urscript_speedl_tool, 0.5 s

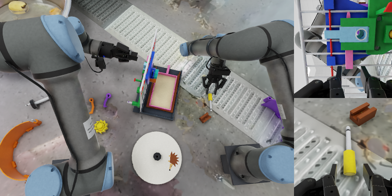R 405 945 383, -3 71 -70, -100 0 5, 43. L -34 745 488, 97 1 -23, -1 100 1, 31. Camera 973, 3 94 34, 100 -3 0

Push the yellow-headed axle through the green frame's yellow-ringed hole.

speedl(in_tool([0.000, 0.000, 0.025, 0.00, 0.00, 0.00]), a=5) # right
rq_move(129) # right
speedl(in_tool([0.000, 0.000, 0.000, 0.00, 0.00, 0.00]), a=5) # left
rq_move(166) # left
